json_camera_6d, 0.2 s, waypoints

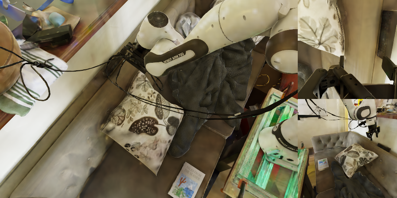R -65 -182 975, -28 24 93, -81 -58 -9, 65. Camera 1188, 0 -45 -89
{"arm": {"position": [-0.065, -0.182, 0.975], "rotation": [-0.521, 0.774, -0.360, -0.806, -0.584, -0.089], "gripper": 0.065}}

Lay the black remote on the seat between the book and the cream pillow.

{"arm": {"position": [-0.120, -0.196, 1.011], "rotation": [-0.523, 0.763, -0.380, -0.803, -0.590, -0.081], "gripper": 0.065}}
